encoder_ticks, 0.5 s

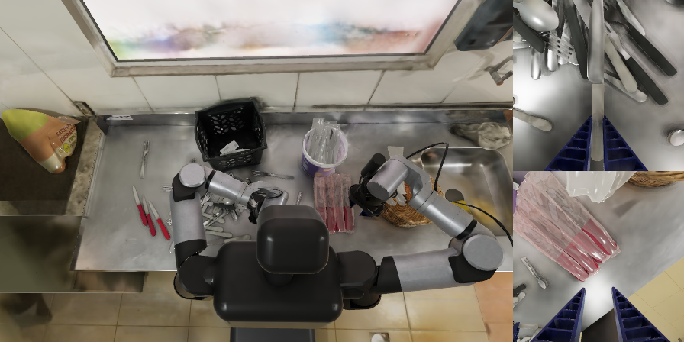R joints -76 -107 55 -129 -114 85 1, 240 -300 182, 0 1 -100, -71 -70 0, 35. L joints -94 35 -78 -124 78 94 -55, 257 38 63, 22 15 -96, 54 -84 -1, 14. Camera -46 38 1219, 39 2 -92, 0 -100 -2
1178,832,2672,578,755,3016,2059,35,978,2446,1158,634,2930,3123,1421,14

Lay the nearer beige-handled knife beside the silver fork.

1178,832,2672,578,755,3016,2059,35,1040,2824,1163,459,2975,3026,1653,0
